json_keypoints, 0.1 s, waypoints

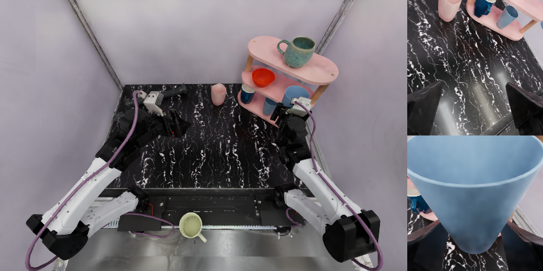R 323 -333 266, 92 -38 -1, -38 -92 1, 69. L 246 115 311, 76 -57 -29, -44 -80 41, 87. Camera -136 21 855, 51 0 -86, -2 -100 -2
{"right": {"points": [212.5, -286.8, 267.5, 340.3, -291.7, 265.4, 306.5, -373.5, 266.5]}, "left": {"points": [154.3, 183.6, 346.6, 222.3, 71.9, 333.1, 269.9, 157.7, 289.5]}}

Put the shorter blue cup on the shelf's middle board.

{"right": {"points": [221.5, -290.5, 250.5, 345.0, -307.7, 250.0, 317.6, -369.9, 249.9]}, "left": {"points": [154.3, 183.6, 346.7, 222.3, 71.9, 333.4, 269.9, 157.7, 289.7]}}
